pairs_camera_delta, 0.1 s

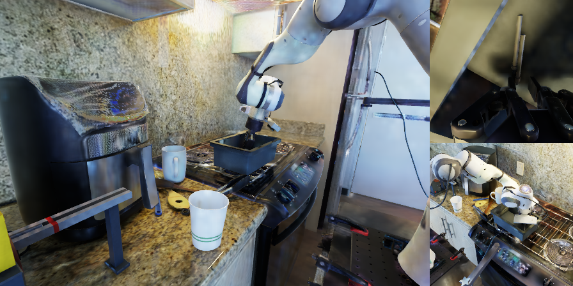R 139 42 978, -28 91 31, -7 30 -95, 23. Camera 319, 3 -97 -25

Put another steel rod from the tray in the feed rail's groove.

position x=-2 y=+3 z=+5 rotation rx=+0.2 ry=+0.0 rz=+0.0 grip=-1
